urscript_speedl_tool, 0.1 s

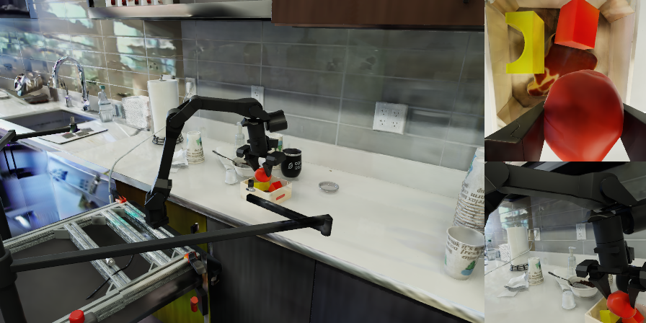R 74 506 1136, 17 99 4, 71 -9 -70, 44. Camera 616, 0 38 93, 100 0 0

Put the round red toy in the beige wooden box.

speedl(in_tool([-0.004, -0.004, 0.039, 0.00, 0.00, 0.00]), a=5)
rq_move(137)
